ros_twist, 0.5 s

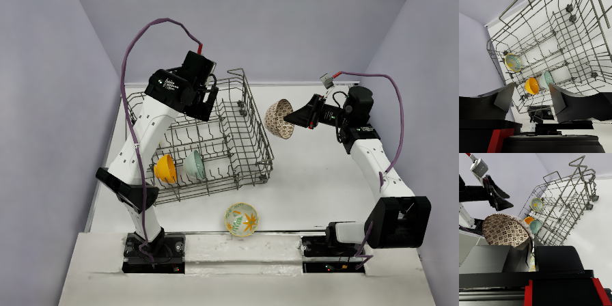R 331 -138 313, 44 89 -10, 60 -37 -71, 5. L 344 169 342, 65 6 -76, -22 -94 -27, 82. Camera -172 46 966, 50 0 -87, -1 -100 0

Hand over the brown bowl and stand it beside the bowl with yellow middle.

right_twist: {linear: {x: 0.065, y: 0.108, z: 0.010}, angular: {x: 0.06, y: -0.04, z: 0.02}}
right_gripper: {position: 0.000}
left_twist: {linear: {x: -0.050, y: -0.079, z: 0.065}, angular: {x: -0.73, y: -0.05, z: -0.14}}
left_gripper: {position: 0.082}
